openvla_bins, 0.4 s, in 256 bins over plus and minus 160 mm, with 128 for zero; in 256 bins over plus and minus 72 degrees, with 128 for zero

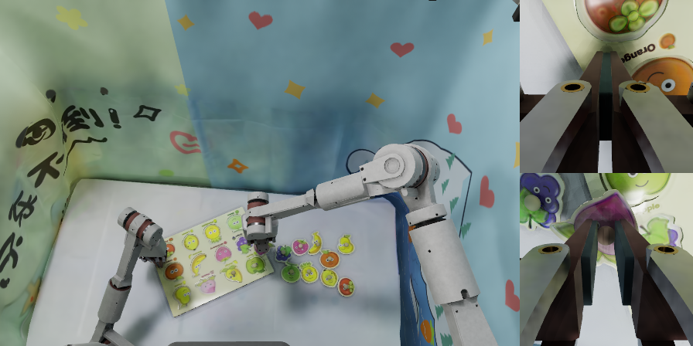R 4 197 1256, 3 45 89, -99 13 -3, 11. L -281 252 1278, 3 49 87, 100 2 -5, 0. Camera 1252, -2 -49 -87

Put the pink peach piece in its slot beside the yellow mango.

64 166 109 126 101 81 0 128 128 128 128 128 128 0
